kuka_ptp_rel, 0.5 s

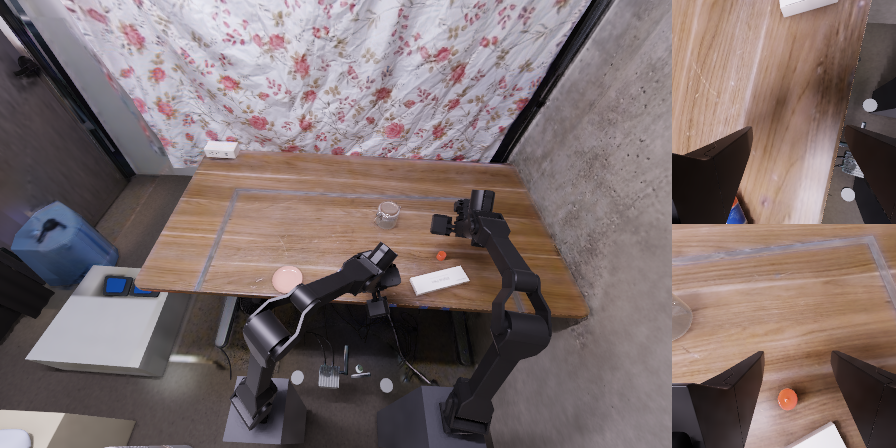R joints -8 110 89 -30 0 0, 509 -317 139, 62 -8 -78, -13 -99 0, 49. L joints -43 109 74 -28 1 36, 328 -60 57, 33 -32 -89, -94 -22 -27, 69. Camera -61 68 856, 62 1 -79, 4 -100 3

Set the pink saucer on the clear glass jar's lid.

R: GRIP(50.3)
L: PTP_REL {A1 15.42, A2 -22.36, A3 -24.79, A4 3.65, A5 -0.47, A6 26.17}
L: GRIP(15.4)
